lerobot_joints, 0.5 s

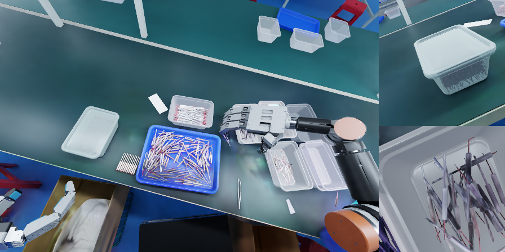R joints 155 -96 91 31 -128 67 -77, 533 -270 58, -10 -37 -92, -84 -46 28, 135, tips -102 -36 149, -160 -196 130, -131 -213 128, -102 -231 126. L joints -94 -52 -122 92 -102 -129 -27, 391 472 107, 94 -1 -35, -1 -100 1, 107, tips -104 45 145, -136 173 142, -106 187 141, -75 199 139. Camera 348 62 631, 41 -12 -90, -9 -99 10
{"right_j1.pos": 155.3, "right_j2.pos": -95.6, "right_j3.pos": 91.4, "right_j4.pos": 30.9, "right_j5.pos": -128.0, "right_j6.pos": 66.6, "right_j7.pos": -77.3, "right_grip.pos": 95, "right_thumb_x.pos": -101.5, "right_thumb_y.pos": -36.5, "right_thumb_z.pos": 148.9, "right_index_x.pos": -160.3, "right_index_y.pos": -195.9, "right_index_z.pos": 130.2, "right_middle_x.pos": -130.5, "right_middle_y.pos": -213.1, "right_middle_z.pos": 128.5, "right_ring_x.pos": -101.6, "right_ring_y.pos": -231.3, "right_ring_z.pos": 126.4, "left_j1.pos": -94.2, "left_j2.pos": -51.9, "left_j3.pos": -122.3, "left_j4.pos": 92.0, "left_j5.pos": -102.0, "left_j6.pos": -129.0, "left_j7.pos": -27.3, "left_grip.pos": 74, "left_thumb_x.pos": -103.8, "left_thumb_y.pos": 45.4, "left_thumb_z.pos": 144.7, "left_index_x.pos": -136.0, "left_index_y.pos": 172.9, "left_index_z.pos": 141.6, "left_middle_x.pos": -105.8, "left_middle_y.pos": 187.2, "left_middle_z.pos": 140.9, "left_ring_x.pos": -74.7, "left_ring_y.pos": 199.1, "left_ring_z.pos": 138.9}

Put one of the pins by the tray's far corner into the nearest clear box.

{"right_j1.pos": 155.1, "right_j2.pos": -95.7, "right_j3.pos": 91.7, "right_j4.pos": 30.2, "right_j5.pos": -128.0, "right_j6.pos": 66.2, "right_j7.pos": -78.0, "right_grip.pos": 98, "right_thumb_x.pos": -101.5, "right_thumb_y.pos": -36.6, "right_thumb_z.pos": 148.9, "right_index_x.pos": -160.0, "right_index_y.pos": -195.4, "right_index_z.pos": 130.5, "right_middle_x.pos": -130.2, "right_middle_y.pos": -212.6, "right_middle_z.pos": 128.8, "right_ring_x.pos": -101.2, "right_ring_y.pos": -230.7, "right_ring_z.pos": 126.7, "left_j1.pos": -94.2, "left_j2.pos": -51.9, "left_j3.pos": -122.3, "left_j4.pos": 92.0, "left_j5.pos": -102.0, "left_j6.pos": -129.0, "left_j7.pos": -27.3, "left_grip.pos": 75, "left_thumb_x.pos": -103.5, "left_thumb_y.pos": 46.0, "left_thumb_z.pos": 144.5, "left_index_x.pos": -135.9, "left_index_y.pos": 172.8, "left_index_z.pos": 141.6, "left_middle_x.pos": -105.6, "left_middle_y.pos": 186.9, "left_middle_z.pos": 140.9, "left_ring_x.pos": -74.5, "left_ring_y.pos": 198.8, "left_ring_z.pos": 138.9}
